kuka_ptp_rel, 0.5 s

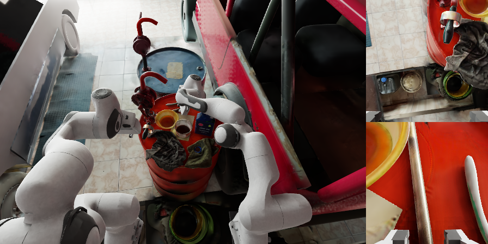R joints 8 78 31 -46 -13 123 -34, 721 46 22, -6 33 -94, 98 19 0, 31. L joints 1 -37 0 -159 0 121 45, 330 314 297, -1 0 -100, 1 -100 0, 78. Camera -144 34 1101, 57 -1 -82, 1 -100 2

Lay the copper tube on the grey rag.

R: PTP_REL {A1 0.37, A2 0.36, A3 -0.31, A4 0.81, A5 0.35, A6 -0.32, A7 -0.18}
R: GRIP(32.0)
